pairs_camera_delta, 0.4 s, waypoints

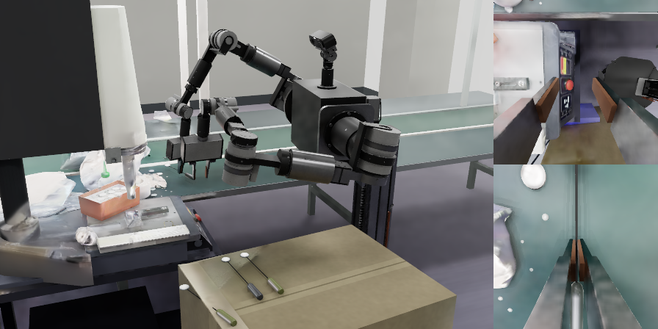R -299 27 2355, -16 84 51, 77 -21 60, 2. L -171 38 1933, -10 79 60, 94 -12 31, 40. Base. Camera 865, 0 -94 -34

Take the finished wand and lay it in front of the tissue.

R: position x=+0 y=+5 z=+3 rotation rx=+0.0 ry=-0.1 rz=-0.1 grip=-2 | L: position x=+0 y=+0 z=+0 rotation rx=+0.0 ry=+0.0 rz=-0.1 grip=-1
